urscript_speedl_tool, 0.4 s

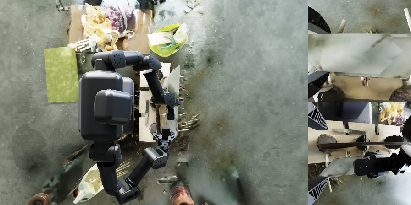R 108 1757 -173, 3 90 44, 100 0 -8, 94. L 188 1956 11, 17 98 -5, -99 17 4, 79. Camera 1996, 2 100 1, 100 -2 0

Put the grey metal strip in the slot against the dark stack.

speedl(in_tool([0.000, 0.000, 0.000, 0.00, 0.00, 0.00]), a=5) # right
rq_move(0) # right
speedl(in_tool([0.004, -0.006, -0.055, 0.01, 0.00, 0.00]), a=5) # left
rq_move(77) # left
